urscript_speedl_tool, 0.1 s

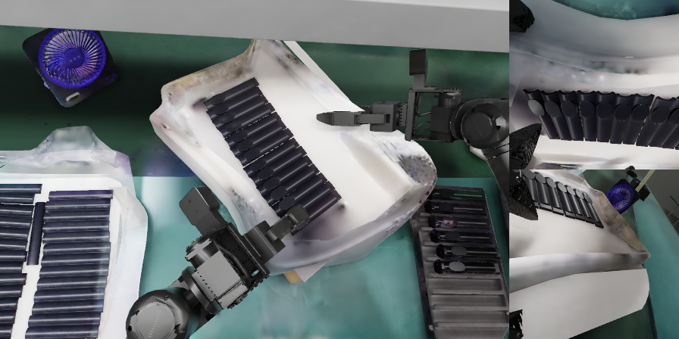R 245 718 411, -79 54 27, 60 62 51, 92. L 156 713 152, 54 73 43, 57 -69 45, 92. Camera 822, 12 93 35, 99 -13 0

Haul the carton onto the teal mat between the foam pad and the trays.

speedl(in_tool([-0.011, -0.015, 0.004, 0.01, -0.04, -0.03]), a=5) # right
rq_move(0) # right
speedl(in_tool([-0.021, -0.005, -0.005, 0.00, 0.00, 0.00]), a=5) # left
rq_move(0) # left
